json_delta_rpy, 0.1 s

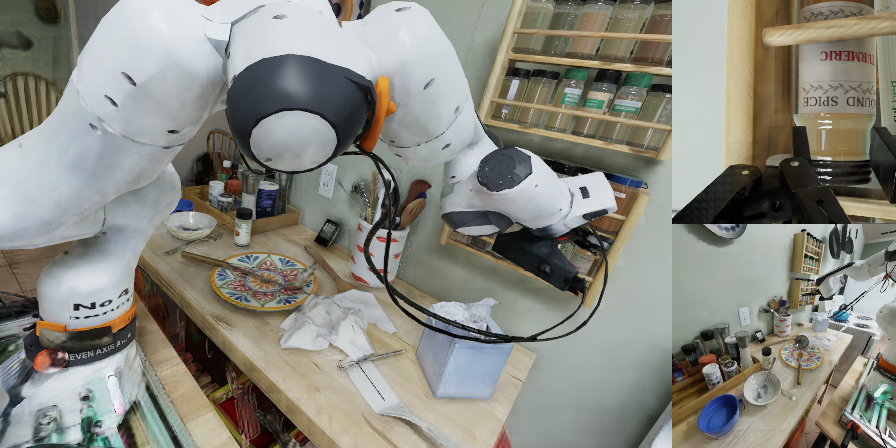R 717 -442 302, 88 -28 -39, 30 95 -1, 36. Camera -86 -517 503, 69 62 -37, 71 -68 18

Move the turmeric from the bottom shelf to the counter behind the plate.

{"arm": {"grip": 0.35}}
